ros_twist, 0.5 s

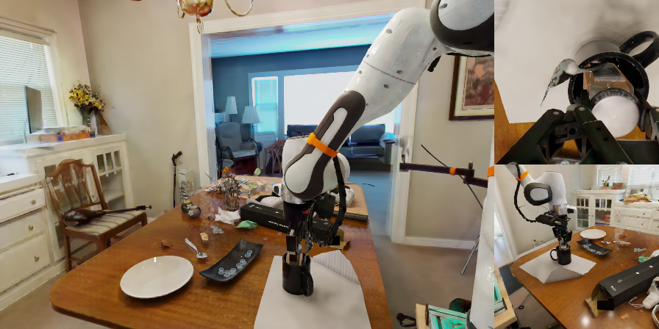R 427 -157 111, 1 -1 -100, -13 99 -2, 44. Camera 196 554 535, 47 -86 -20, -88 -47 -2

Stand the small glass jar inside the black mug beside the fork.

twist: {linear: {x: 0.000, y: -0.001, z: 0.000}, angular: {x: 0.00, y: 0.00, z: 0.00}}
gripper: {position: 0.003}
